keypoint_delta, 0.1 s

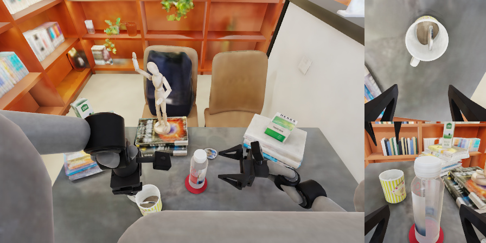R 131 514 303, -98 8 15, 15 0 99, 82. L -135 480 226, -1 100 1, 17 1 -99, 59. Base. Camera 675, 0 72 69, 100 -1 0

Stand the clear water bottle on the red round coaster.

R502499501499499496501499505 L500500500501500496499500504 B500500500
